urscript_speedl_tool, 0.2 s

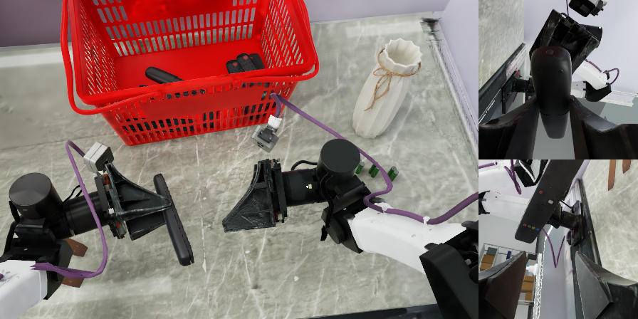R -19 676 227, -99 2 -14, -3 92 38, 56. L -121 668 246, 92 9 37, 2 -98 18, 35. Camera 870, 0 90 44, 100 0 0

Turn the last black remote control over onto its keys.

speedl(in_tool([-0.051, 0.037, 0.014, -0.31, 0.18, -1.01]), a=5) # right
rq_move(101) # right
speedl(in_tool([0.030, -0.073, -0.004, 0.54, 0.54, -0.73]), a=5) # left
rq_move(255) # left
